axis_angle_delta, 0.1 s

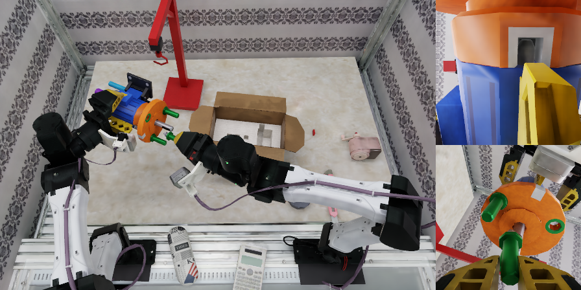R 202 106 321, 56 81 -18, -11 28 95, 12. L 290 255 329, 81 -57 -14, -13 6 -99, 86. Camera -169 3 956, 49 2 -87, 0 -100 -2

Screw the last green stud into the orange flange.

right position: -0.3 0.2 4.0; rotation: 0.66 -0.66 0.35 12.6; gripper: 0.0
left gripper: 4.6
